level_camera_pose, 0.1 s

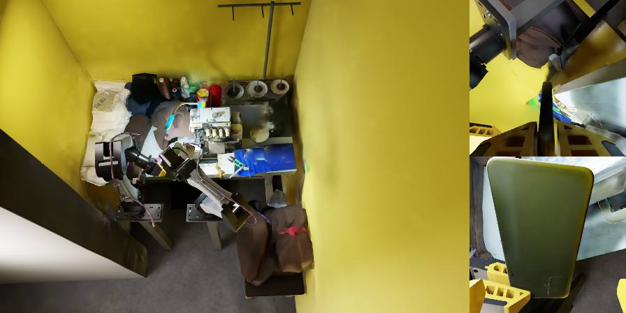R -250 1274 618, -22 80 56, 88 41 -23, 91. L -331 1350 607, 80 53 -27, -23 70 68, 10. Camera 1421, -1 89 45, 100 1 0
R438819405478580556588541477091 L417838402580553473477570568010

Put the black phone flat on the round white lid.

R438819405478580556588541477092 L420834401587542476478579558000
